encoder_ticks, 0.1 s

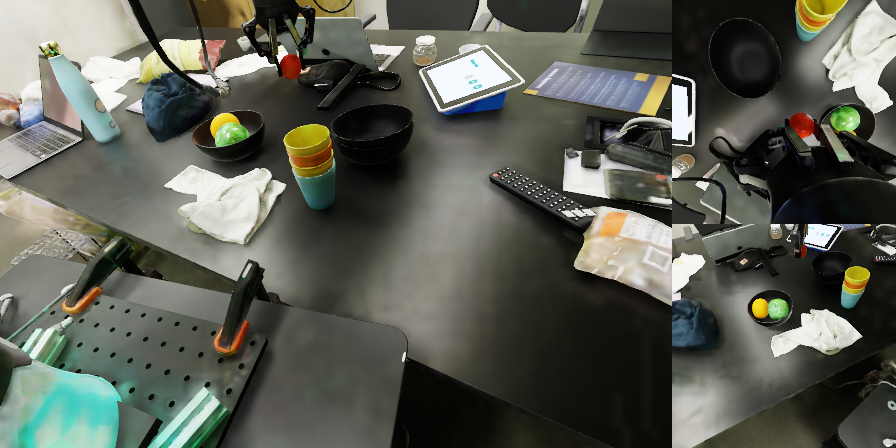R joints 4 34 1 -102 -3 138 -31, 662 51 184, 3 -1 -100, -61 79 -3, 40. Camera 43 -297 425, 63 32 -71, 33 -94 -13
2092,2434,2058,890,2017,3613,1698,40

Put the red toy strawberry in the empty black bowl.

2161,2416,2028,894,2057,3574,1961,0
